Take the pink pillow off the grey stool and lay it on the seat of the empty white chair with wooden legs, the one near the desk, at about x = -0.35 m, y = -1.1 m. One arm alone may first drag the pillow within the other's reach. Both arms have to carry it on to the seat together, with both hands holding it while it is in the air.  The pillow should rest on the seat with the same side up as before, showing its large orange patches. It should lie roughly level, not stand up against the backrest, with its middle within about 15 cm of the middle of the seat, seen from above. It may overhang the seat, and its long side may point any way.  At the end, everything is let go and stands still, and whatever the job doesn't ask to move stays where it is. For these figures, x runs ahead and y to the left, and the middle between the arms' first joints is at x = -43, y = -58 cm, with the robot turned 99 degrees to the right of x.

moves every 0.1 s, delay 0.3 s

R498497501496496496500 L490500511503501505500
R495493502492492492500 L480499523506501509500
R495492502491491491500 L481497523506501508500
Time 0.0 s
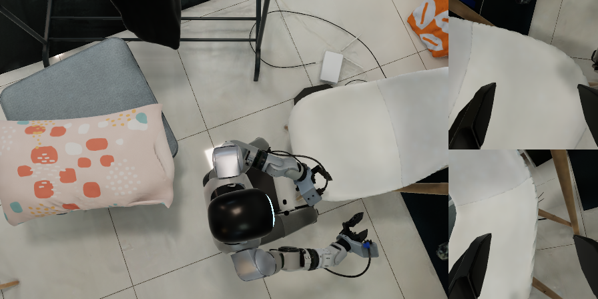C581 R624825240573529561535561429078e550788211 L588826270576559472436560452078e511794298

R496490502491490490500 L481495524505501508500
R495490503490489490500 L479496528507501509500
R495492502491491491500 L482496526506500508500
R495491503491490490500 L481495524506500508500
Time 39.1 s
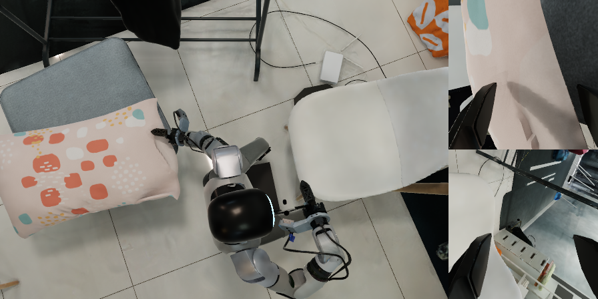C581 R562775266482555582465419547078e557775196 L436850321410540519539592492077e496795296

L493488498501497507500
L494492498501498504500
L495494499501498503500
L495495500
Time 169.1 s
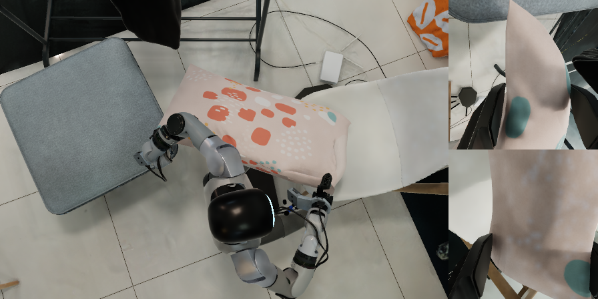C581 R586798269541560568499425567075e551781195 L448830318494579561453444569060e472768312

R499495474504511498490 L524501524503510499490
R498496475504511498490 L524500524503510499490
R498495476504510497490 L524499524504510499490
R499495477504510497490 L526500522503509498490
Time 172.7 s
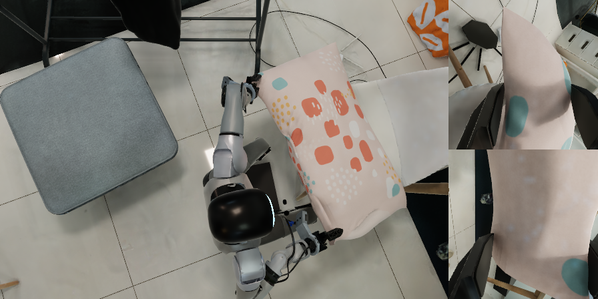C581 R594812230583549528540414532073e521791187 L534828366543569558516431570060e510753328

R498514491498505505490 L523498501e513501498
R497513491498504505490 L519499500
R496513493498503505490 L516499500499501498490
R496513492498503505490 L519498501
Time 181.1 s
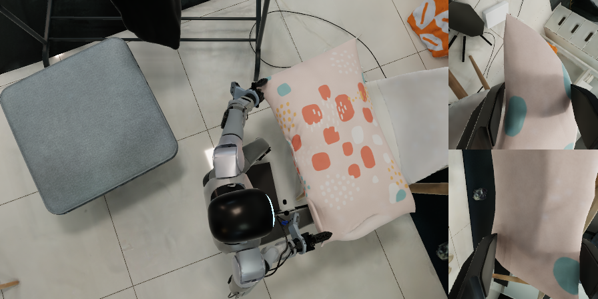C581 R592831227591534525528407524067e516795194 L542845367556556561506424564061e510781317

hold
hold
hold
hold
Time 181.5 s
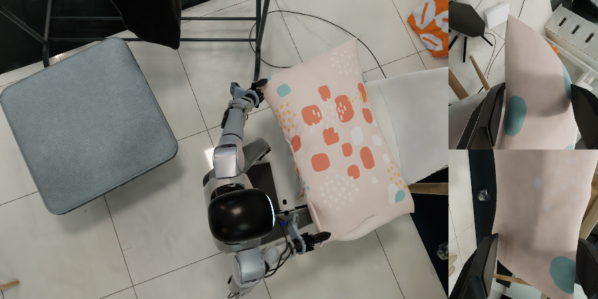C581 R591833227590537525531408524065e516795194 L542845367556557561506424565061e510781317

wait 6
L500500500500501500514
L500500500500501500508
L502496503502499497500
L504488512506497495500
L503489511505497496500
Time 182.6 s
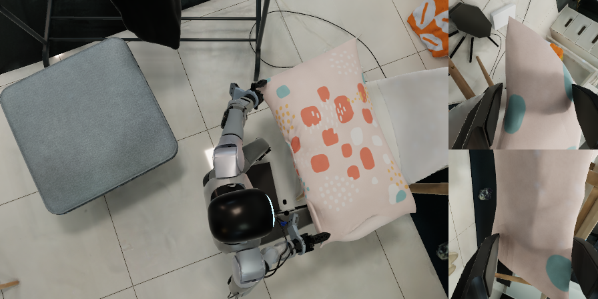C581 R591833226590536525530408524058e516795193 L540849363555563555512429569070e510781317

L501492509504497497500
L500495506
L500497504501499499509
L499499502500500500509
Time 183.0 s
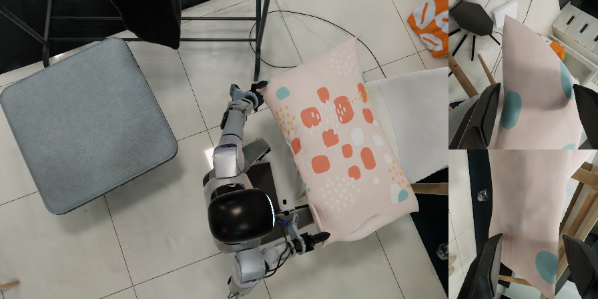C581 R591833227590536526530408524057e516795193 L541847365556559558509426566069e510782316

L499500501500500501506
hold
L499501499
hold
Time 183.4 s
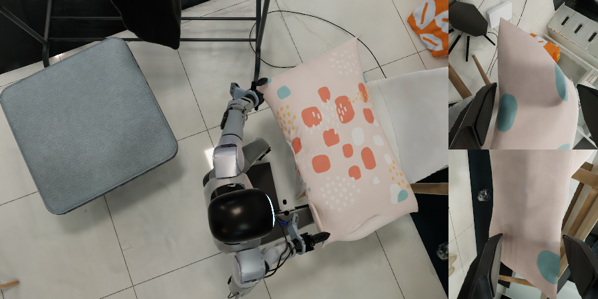C581 R591833227590536526530408524057e516795193 L542846367556557560507425566077e510782316

L498499496
L496496494
L491492488
L486490481
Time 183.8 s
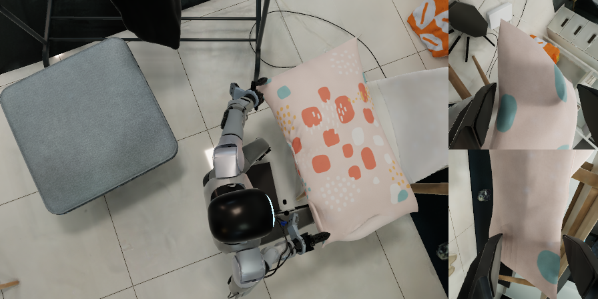C581 R591833227590536525530408524057e516795193 L541845367556557560507425566077e510780318

R499502500 L482487476
R499503500500500499500 L480486474
R498505499501500497500 L479486474
R497507499501500496500 L479487473496502501500
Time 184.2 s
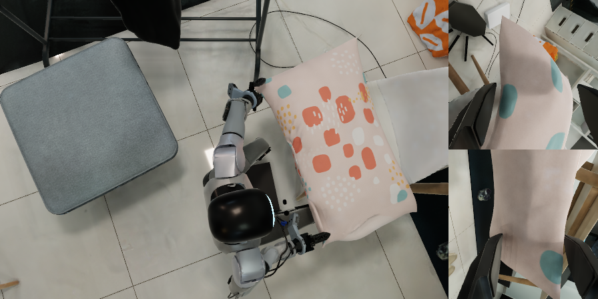C581 R591833227590536525530408524057e516795194 L538840364556556561506424564077e511772323

R496508499502500495500 L481484481497502501500
R496509500502500496500 L484481488497501501500
R497509500502500496500 L486481493497501501500
R497509499501500497500 L486482494497501501500
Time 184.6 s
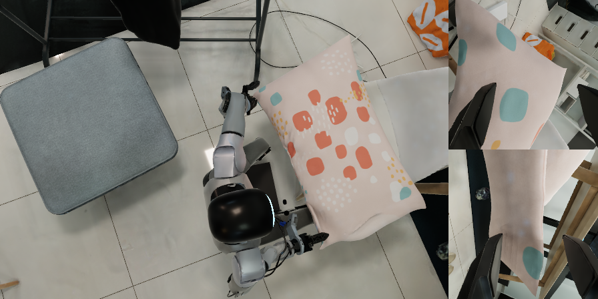C581 R590835226591533525527407524057e516796195 L532833359556555562506423564077e511764326

R498507499 L487489494497501502500
R499505499501500498500 L487493494497500503500
R499503499501500499511 L488498495497500503500
R499502499501500500511 L492501495497500502500
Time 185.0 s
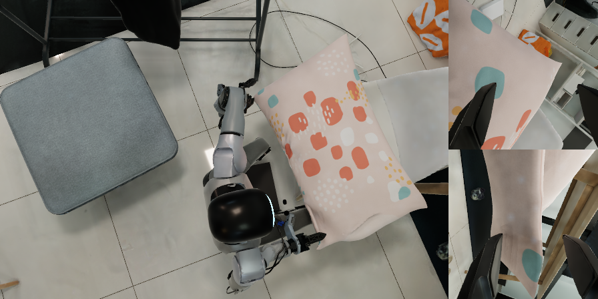C581 R589838226592528526523405523057e516797197 L529825359558554561505423564077e510757328

R499501499500500501507 L494503495
R499501498 L496503496
R499501498 L497503496
R499501499 L497503496
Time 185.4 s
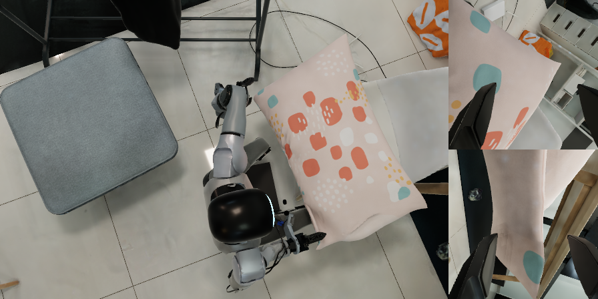C581 R589838226593527526521405522067e516797197 L527823358557556561506424565077e511755328

R499501499500501500510 L497503496
R498501499500500500510 L498503497
R495499498500500500506 L499502498
R492497498
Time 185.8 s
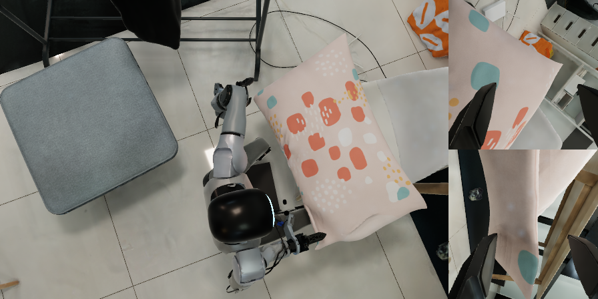C581 R589838226593527526522405522071e516797197 L527824358556557560506424565077e511755328

R488492497499500502500
R486489496498500504500
R483478497497499506500
R482470499498499507500
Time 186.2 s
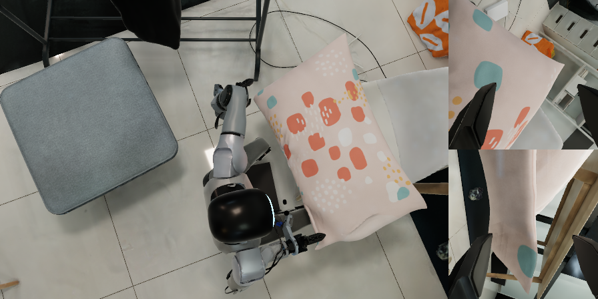C581 R587837225593528525523405521076e513795195 L527824358556557560507425566077e511756328

R484462496498498507500
R488462494498499507500
R493468493498499505500
R497472492499500503500
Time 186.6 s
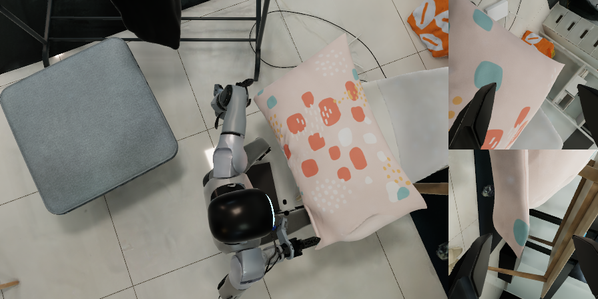C581 R580831222589539524533409525076e507791189 L527824357556557559507425566077e511756328

R498477492499500502500
R499480492499500502500
R500483493
R500486494499501501500
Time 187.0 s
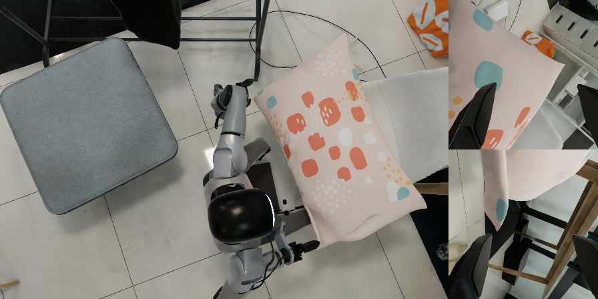C581 R577821219586545524539412528076e504785182 L527824357556557559507425566077e511756328

R500490495
R500491495500501501500
R500491495
R500491495499500501500
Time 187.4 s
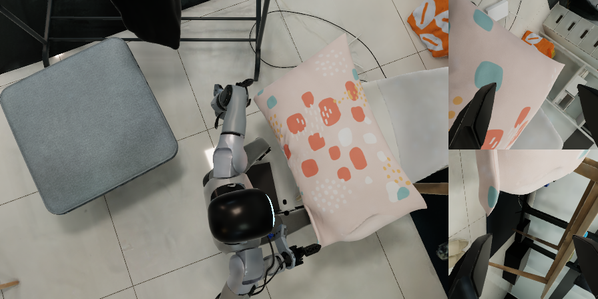C581 R577817217585548524541413528076e504782179 L527824357556557559507425566077e511756328

R500490495
R501493496
R501495498
R501498499
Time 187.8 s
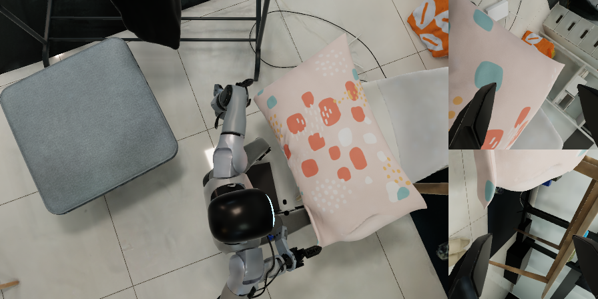C581 R576815216584549523542414529076e504780178 L527824357556557559507425566077e511756328

R501498499
R501498499
R501499499
R501498499
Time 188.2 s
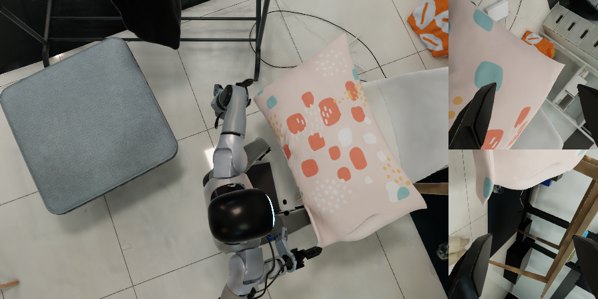C581 R576814215584549523543414529076e504779177 L527824357556557559507425566077e511756328

hold
hold
hold
hold
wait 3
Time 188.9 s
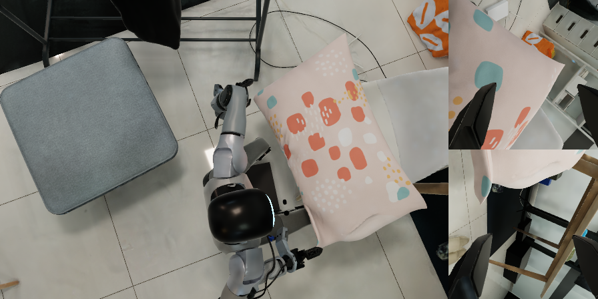C581 R577814215584549523542414529076e504779177 L527824357556557559507425566077e511756328

hold
hold
hold
hold
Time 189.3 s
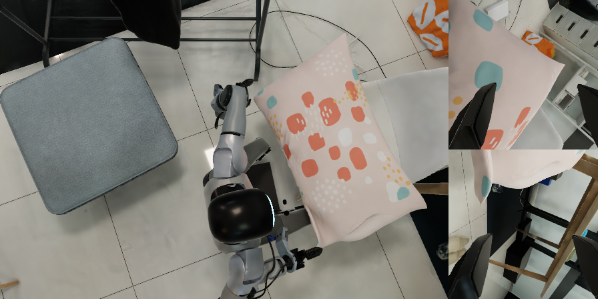C581 R577814215584549523542414529076e504779177 L527824357556557559507425566077e511756328

hold
hold
hold
hold
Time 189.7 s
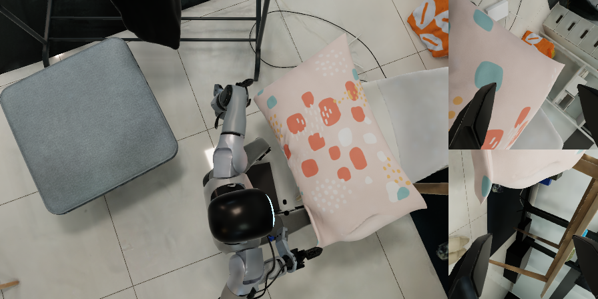C581 R576814215584549523542414529076e504779177 L527824357556557559507425566077e511756328

done
